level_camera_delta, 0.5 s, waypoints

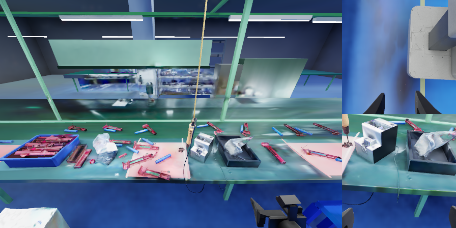R 353 491 249, 4 30 95, 99 -11 -1, 89. L -188 645 107, 54 84 1, 3 -1 -100, 28. Base. Head 0 27. Camera 782, 0 45 89, 100 0 0

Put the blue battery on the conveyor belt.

L500500500500500500499 B525496500
